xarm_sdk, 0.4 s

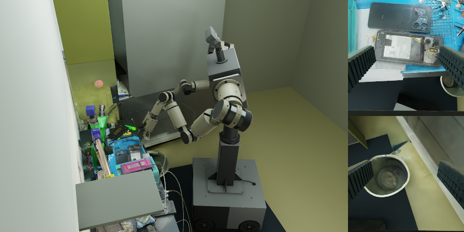R 528 -424 -142, 59 0 -81, 0 -100 -1, 76. L 589 274 96, 46 17 -87, 34 -94 0, 76. Base. Camera 319 1700 1257, 4 -82 -56, -100 -5 0
right.set_servo_cartesian([528.1, -423.8, -141.5, -179.5, -36.1, -0.5])
right.set_gripper_position(850)
left.set_servo_cartesian([588.6, 273.7, 96.0, -179.9, -29.4, 19.7])
left.set_gripper_position(850)
base.move(0.0, 0.0, 0.0)

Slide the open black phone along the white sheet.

right.set_servo_cartesian([528.1, -423.8, -141.5, -179.5, -36.0, -0.5])
left.set_servo_cartesian([602.3, 275.2, 76.8, -180.1, -27.9, 17.4])
